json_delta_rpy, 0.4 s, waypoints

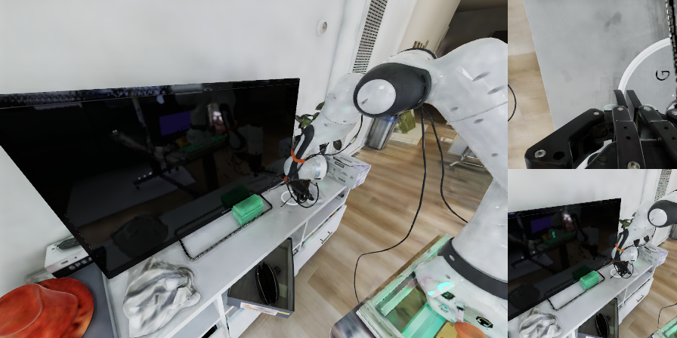R 548 20 33, -2 0 -100, 100 9 -2, 8. Camera 49 577 684, 74 -40 -54, -47 -88 2

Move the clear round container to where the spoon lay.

{"arm": {"position": {"x": 10.7, "y": -3.7, "z": -11.2}, "rotation": {"roll": -0.2, "pitch": -1.4, "yaw": -0.6}, "grip": 0.00}}
